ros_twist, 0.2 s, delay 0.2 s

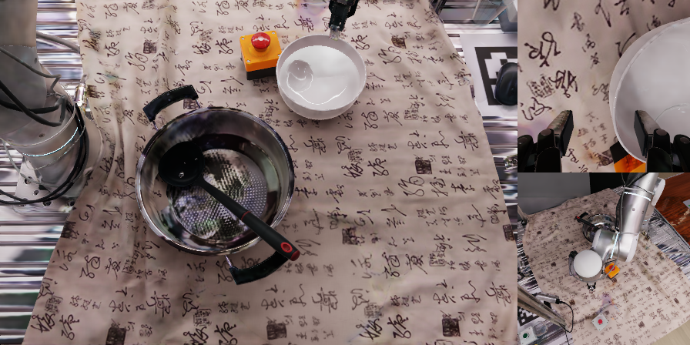R 524 254 100, -6 -18 -98, -36 -92 19, 56. Camera 361 -347 832, 0 36 -93, 100 0 0

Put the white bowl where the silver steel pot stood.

twist: {linear: {x: -0.009, y: -0.013, z: -0.047}, angular: {x: 0.00, y: 0.00, z: 0.00}}
gripper: {position: 0.051}
